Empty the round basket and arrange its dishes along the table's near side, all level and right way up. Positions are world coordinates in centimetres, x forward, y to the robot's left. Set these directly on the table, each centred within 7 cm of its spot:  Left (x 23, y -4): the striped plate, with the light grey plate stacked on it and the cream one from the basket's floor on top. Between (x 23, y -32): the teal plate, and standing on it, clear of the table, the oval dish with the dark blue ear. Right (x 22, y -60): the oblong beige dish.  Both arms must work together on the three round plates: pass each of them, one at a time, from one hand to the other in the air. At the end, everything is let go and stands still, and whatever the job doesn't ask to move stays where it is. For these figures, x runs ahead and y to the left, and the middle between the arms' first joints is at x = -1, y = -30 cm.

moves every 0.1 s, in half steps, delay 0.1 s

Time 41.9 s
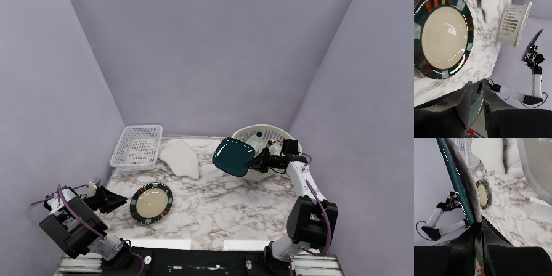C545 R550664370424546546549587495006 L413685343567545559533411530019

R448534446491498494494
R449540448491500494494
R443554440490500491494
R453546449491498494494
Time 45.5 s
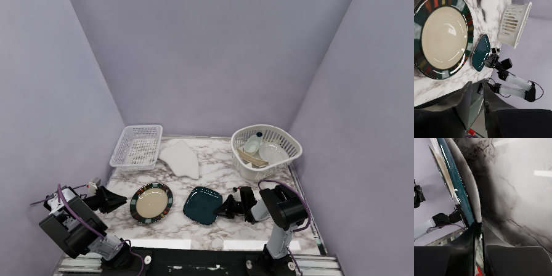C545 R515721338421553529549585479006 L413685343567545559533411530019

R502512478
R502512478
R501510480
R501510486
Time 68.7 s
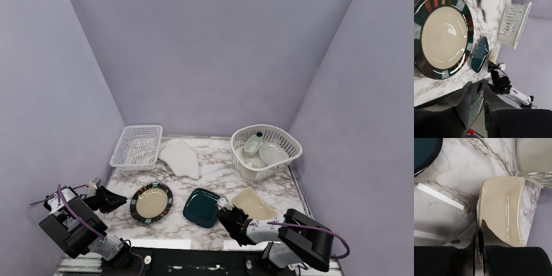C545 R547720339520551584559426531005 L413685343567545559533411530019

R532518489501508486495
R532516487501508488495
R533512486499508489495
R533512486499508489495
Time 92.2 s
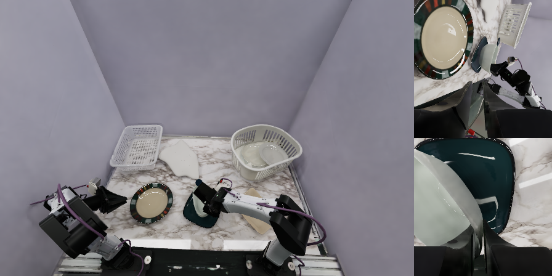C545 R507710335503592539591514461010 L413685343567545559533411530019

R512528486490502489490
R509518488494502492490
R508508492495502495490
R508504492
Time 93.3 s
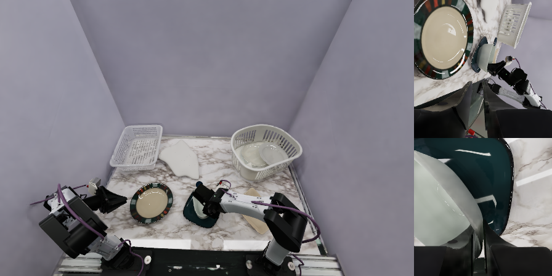C545 R507714334506593536591510459010 L413685343567545559533411530019

R505500497
R505502497
R505502497
R505502497
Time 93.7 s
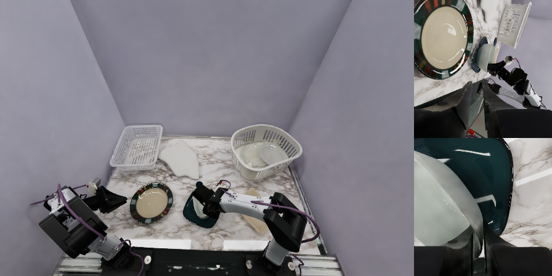C545 R507714334506593536591510459010 L413685343567545559533411530019

R505502497
R505502497
R505502497
R505502497
R505502497
R505502497500500500539
R505502497500500500539
R502502499500500500533
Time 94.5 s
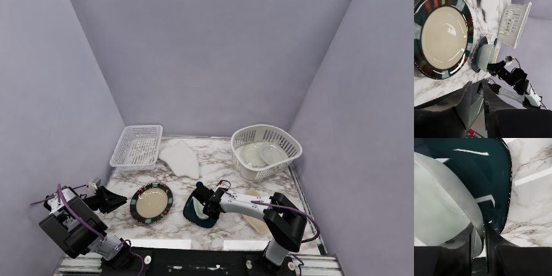C545 R508714333508593535591507459029 L413685343567545559533411530019

R493500504
R490498508505500505500
R490498508505500505500
R490498508505500505500
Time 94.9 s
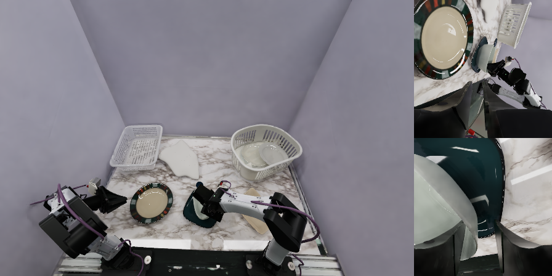C545 R510714333510594533591505459047 L413685343567545559533411530019

R490482508505500505500
R490468508
R492454506
R492440508
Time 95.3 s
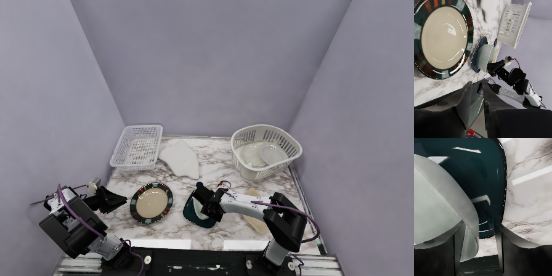C545 R509714333509594534591506459047 L413685343567545559533411530019

R489422510
R489412510
R500400508512496495500
R511394507518490486500
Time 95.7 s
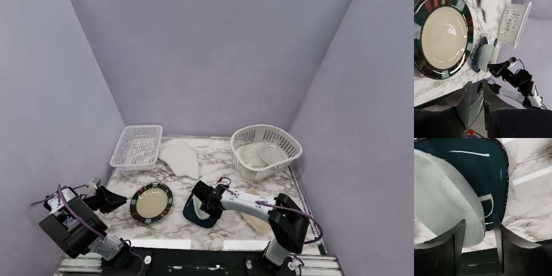C545 R508707334508593535591508459047 L413685343567545559533411530019

R525390508527486474500
R536390511532484465500
R554386524534484457500
R563382535533484451500
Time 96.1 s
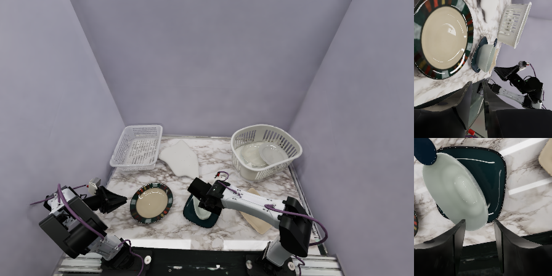C545 R508694335513588545594504466047 L413685343567545559533411530019

R582376552528486447500
R595372565524486444500
R610382579516488446500
R621396591509490449500
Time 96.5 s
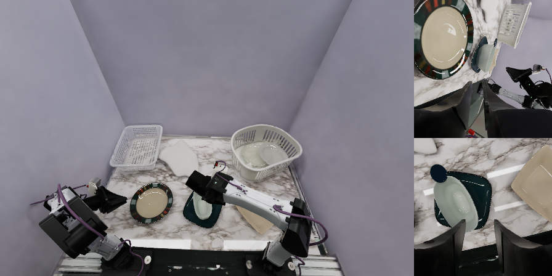C545 R514678341524578557596490473047 L413685343567545559533411530019

R614422587501492457500
R596438578497490464500
R581452570493490469500
R555466551496490476500
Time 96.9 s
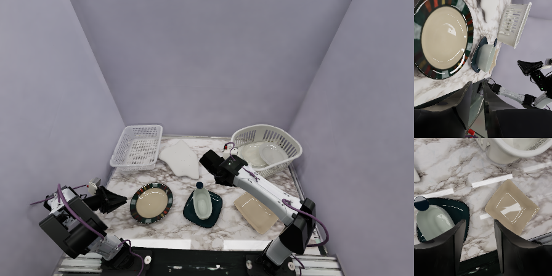C545 R530667354536573558593475474047 L413685343567545559533411530019

R552474554494492482500
R555476559493492486500
R559474575494494490500
R544478563497496495500
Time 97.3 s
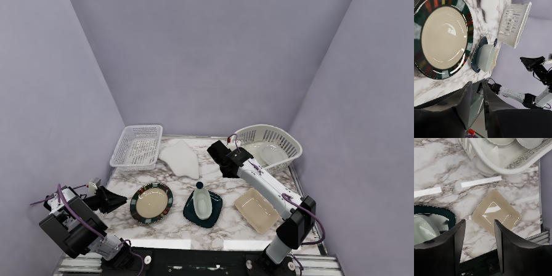C545 R539665361541572556591465478047 L413685343567545559533411530019

R540484564497492497500
R537490565495490497500
R546492580495492497500
R541492568498494500500
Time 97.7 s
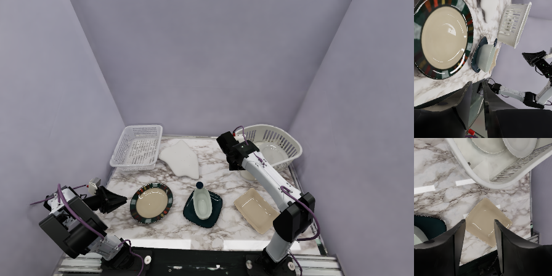C545 R547664369543573553590461480047 L413685343567545559533411530019

R539498568499492498500
R541500568499492498500
R546502580499492498500
R538502569500494498500
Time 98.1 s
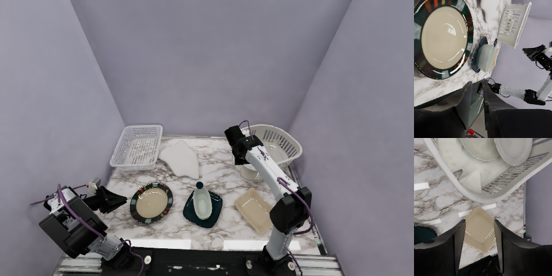C545 R555666378545574550589458483047 L413685343567545559533411530019

R541508568499494496500
R541510568499492496500
R546512580500490494500
R539510568501492496500
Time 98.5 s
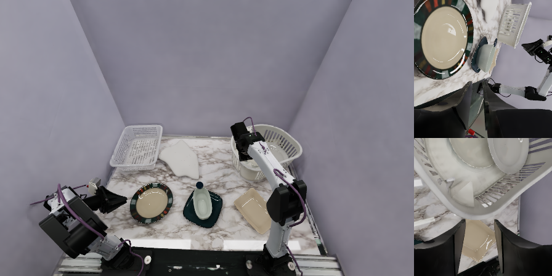C545 R562670386547575547588454487047 L413685343567545559533411530019

R543516567502494492500
R541518568502492490500
R544524577503492488500
R537516567504494491500
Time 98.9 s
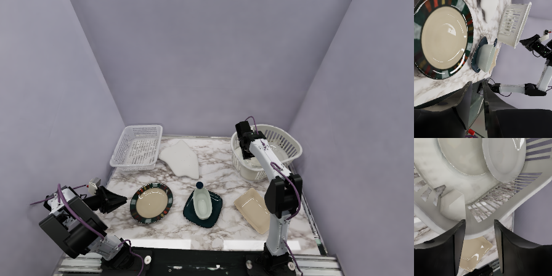C545 R568676393549575545586449491047 L413685343567545559533411530019

R543522565503494486500
R547522566504494483500
R554528573503494478500
R546520563505496481500
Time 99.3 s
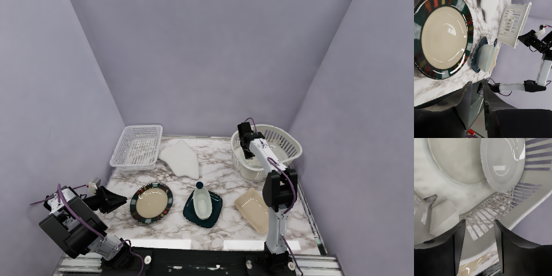C545 R574683400552573544583444496047 L413685343567545559533411530019

R547524559503498478500
R546516555504498476500
R546514555506498475500
R543516550506500477500
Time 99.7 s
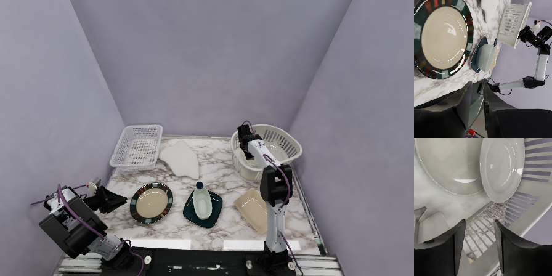C545 R578691405557570543577437502047 L413685343567545559533411530019

R539508543505502481500
R536502538506502483500
R532498535506502485500
R529494532508502485500
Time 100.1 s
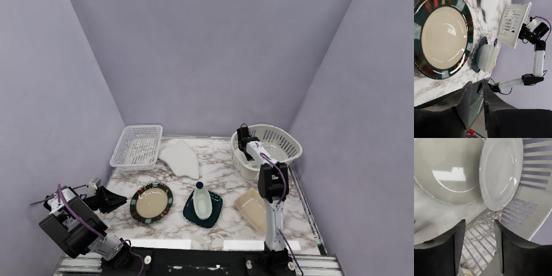C545 R582697409561567542572431505047 L413685343567545559533411530019

R528492530509502488500
R528492530509504488500
R526494527507504489500
R529498526505504489500
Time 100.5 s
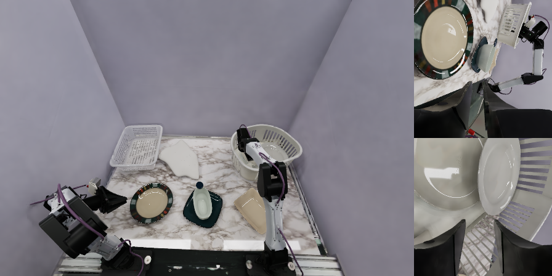C545 R583699411564564542569428506047 L413685343567545559533411530019

R525494523506504491500
R522486520508504492500
R518478519512504495500
R518478519512504495500
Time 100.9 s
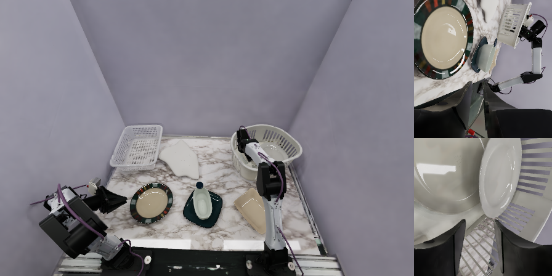C545 R584701412565563542567426508047 L413685343567545559533411530019

R516480517509504496500
R517482515509504496500
R515482512507504498500
R510486511507504498500
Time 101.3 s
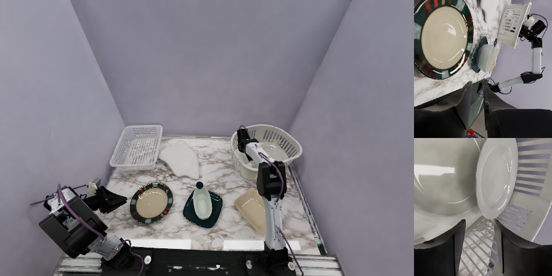C545 R585700413566562543566425506047 L413685343567545559533411530019

R504490507
hold
R498506500
R498508500
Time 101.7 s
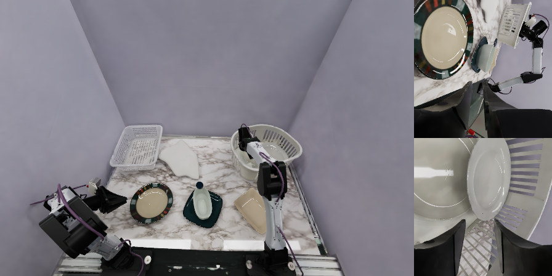C545 R587697414568560543565424503047 L413685343567545559533411530019

R498506500
hold
hold
hold
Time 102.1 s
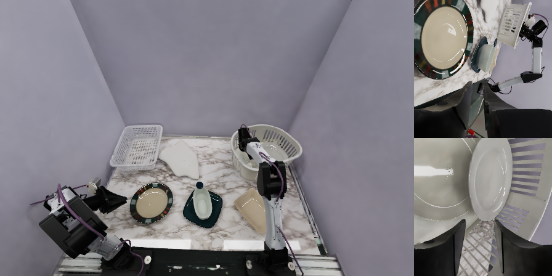C545 R587698414568560543565424503047 L413685343567545559533411530019

R509514498497500497500
R517532496493500494500
R525538500494500492500
R528542505494500490500
R530540505496500493500
R527534509497500495500
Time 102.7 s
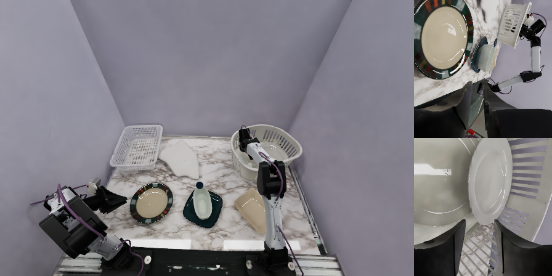C545 R589701416569558543563423503047 L413685343567545559533411530019

R522532510
R520532509
R518532511
R517528515
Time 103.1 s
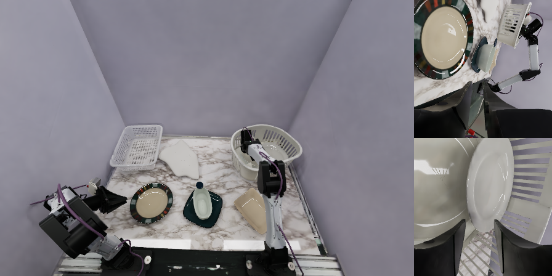C545 R593705417570558542562422504047 L413685343567545559533411530019

R516524517
R513518516
R511516515
R507516512
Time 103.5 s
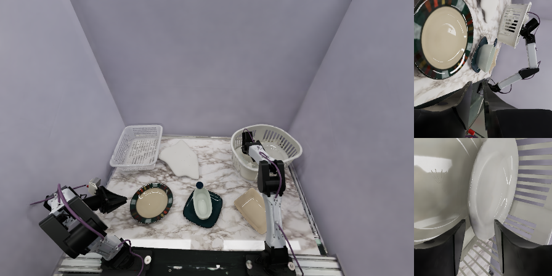C545 R596709418571557541561421504047 L413685343567545559533411530019

R507516512
R507520512
R506520510
R502516509
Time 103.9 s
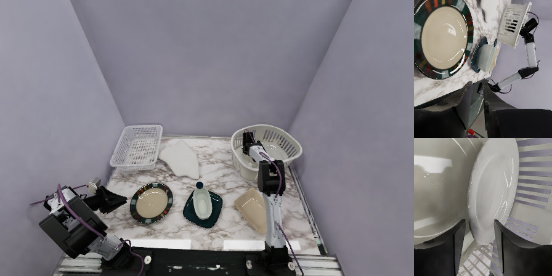C545 R597711419572557541561421504047 L413685343567545559533411530019

R498512508
R497508505
R497508505
R497508505
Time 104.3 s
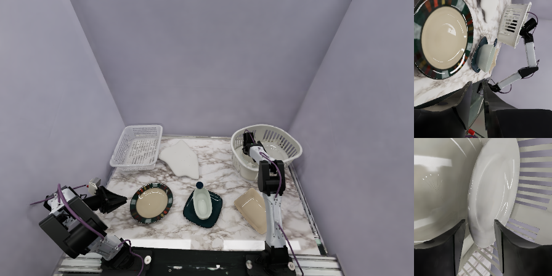C545 R598711420572556541561421503047 L413685343567545559533411530019

R497508503
R498508501
R498508500
R499506498
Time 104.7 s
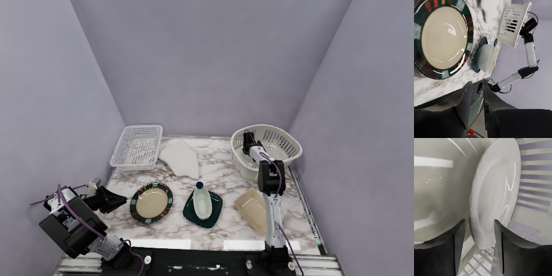C545 R598712420570557542562421504047 L413685343567545559533411530019

R500506498
R501506496
R501504496
R501504496
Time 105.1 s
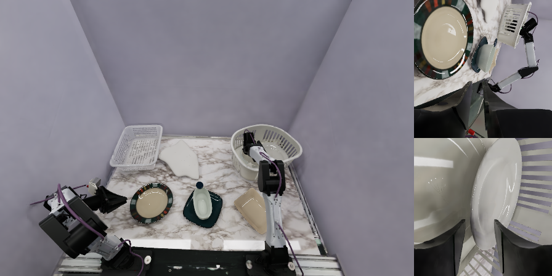C545 R597712421570558543562422504047 L413685343567545559533411530019

R500502498
R501502496
hold
hold
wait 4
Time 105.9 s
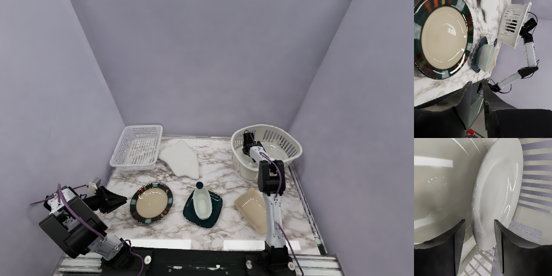C545 R598713420570558542562422504047 L413685343567545559533411530019

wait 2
R500498500498500500460 L505498503500502500540
R500498500498500500460 L511496507500504500540
R500498500498500500465 L518494511500506498534
R500498500500502500490 L523492514502506500508
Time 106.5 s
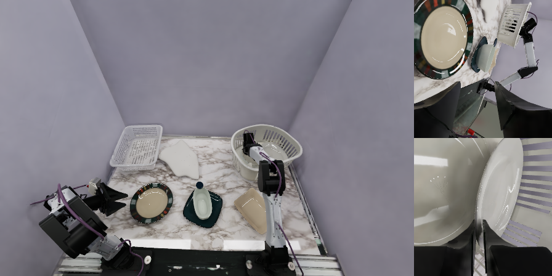C545 R597713420570558542562421505009 L414685343568545558533411531058

R487482501502494500492 L527490517502506500505
R475470502502486500494 L528486521504506501500
R462452503504476499494 L533484523504506501500
R453434505506470500494 L535484525502504499500
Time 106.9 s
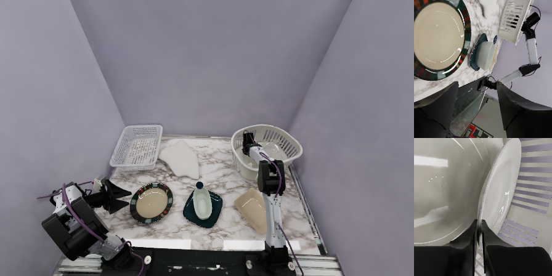C545 R597712420570557543560420507006 L418684344570546554535411530064

R440410508508464500494 L538482528502502499500
R429386513513460499494 L540482531503502497500
R433390518515466498494 L529486524
R432370524521466499494 L525488523
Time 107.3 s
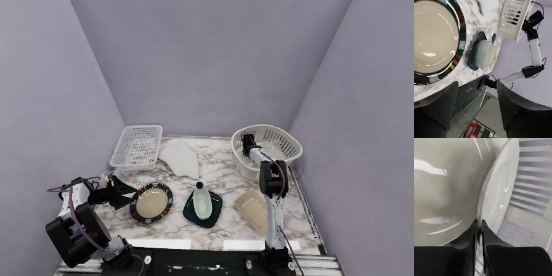C545 R594710418564560549560422518006 L424683347572547551538412528064

R433350526525468498494 L521488522503496497500
R451358523526476496494 L518490517
R454342519528476495494 L522486518
R468356519531484493494 L513490514
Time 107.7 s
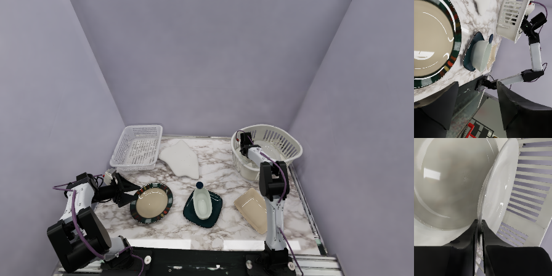C545 R586705418555562556560424526006 L427681349572547551537412530064

R466342512531482493494 L516492517504500499500
R474354514531486493494 L513494514
R466338512531482493494 L519494515
R471350515531486493494 L514494512
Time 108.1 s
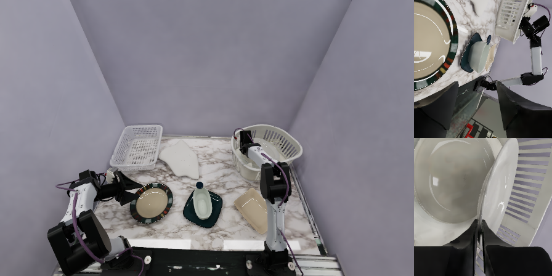C545 R583699418550562560558424530006 L429681351572547551536412530064

R462336511533482494494 L517492513
R470348513533486494494 L512494511
R476358514533488494494 L508496510
R482366516533492494494 L504498509
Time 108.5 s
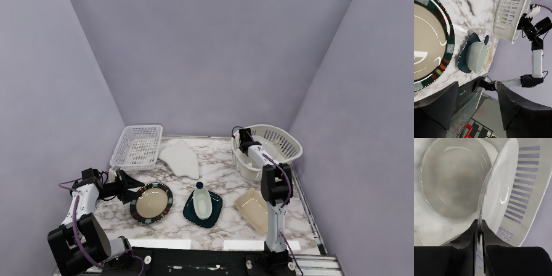C545 R579693418546562563556424533006 L431680352573546551536411529064

R469356509537490491494 L510498511
R469360509537490491494 L510498511
R452338502544486488494 L517496513505502503500
R461340509546490491494 L511498513
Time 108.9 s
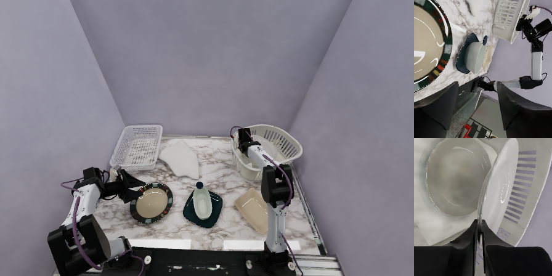C545 R577691416544562565553424536006 L433679353573545551535411529064

R474348514545494493494 L508500510
R468338513550494492494 L509500513
R479350511548496491494 L508500510
R481358510545498493494 L506502510503500505500
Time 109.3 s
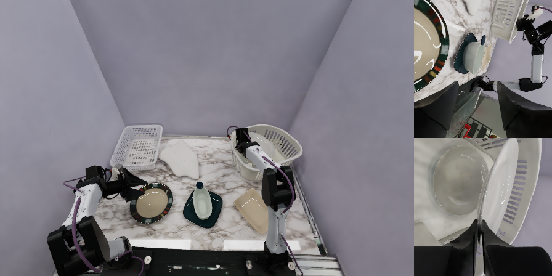C545 R572687415541559569551422537006 L434678354574545550534411529064

R488360514545500493494 L500502508505498505500
R470352505548498491494 L505502512503498505500
R474358504546498491494 L505502512505500505500
R453348490550494490494 L513500516505500505500
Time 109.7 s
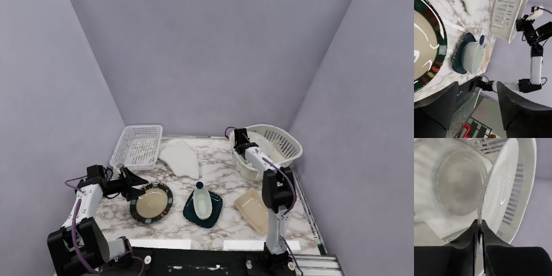C545 R569685415540558571548421537006 L435678354574544550534410529064

R461348498550496492494 L509502513504500507500
R479352503549500494494 L505502512504498507500
R495356511547504495494 L499504510504498507500
R482354499549502494494 L505502514504498507500
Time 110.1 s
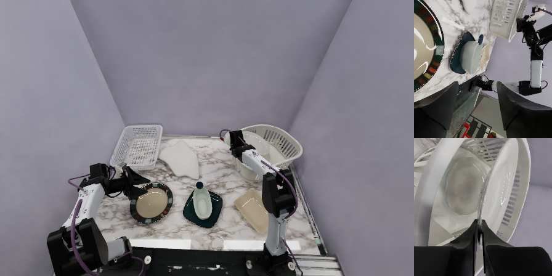C545 R563683412536555575544419538006 L437677355575544549534410529064

R482360498547502493494 L507502512505498505500
R457356483547496493494 L512500517505498505500
R461356492547496495494 L509500515507498506500
R474358497546500497494 L505500514506498508500
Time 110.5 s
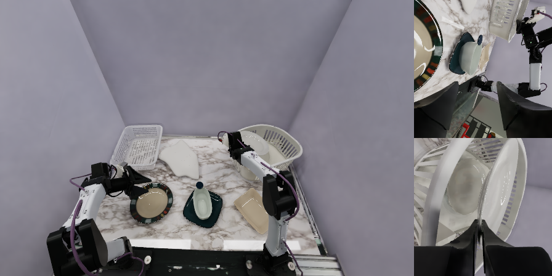C545 R559681410535553577541417538006 L439677356575544549534411529064

R465360491544496497494 L508498517506498508500
R453364480544494497494 L514498518507498506500
R456368479542494496494 L512498517507498506500
R438370474540490498494 L515496520507498506500
